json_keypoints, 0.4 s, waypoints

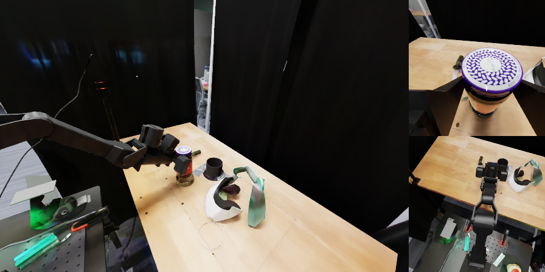R 529 140 131, 85 22 -48, 25 -97 0, 66. Camera 332 -320 501, 48 74 -47, 85 -53 3
{"arm": {"points": [426.5, 113.8, 188.2, 517.8, 181.9, 131.0, 539.4, 98.7, 130.9]}}

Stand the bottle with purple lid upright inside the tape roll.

{"arm": {"points": [427.6, 114.3, 175.0, 524.0, 162.4, 117.5, 535.2, 118.9, 117.5]}}
